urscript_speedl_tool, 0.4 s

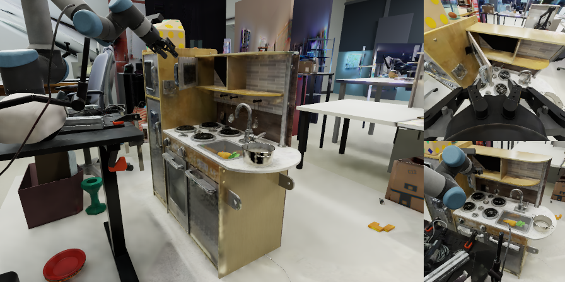R -188 -39 1175, 52 61 60, 76 -2 -65, 66. Camera 437, 0 30 95, 100 0 0

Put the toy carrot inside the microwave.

speedl(in_tool([-0.059, 0.217, 0.175, 0.30, -0.26, -0.35]), a=5)
rq_move(56)
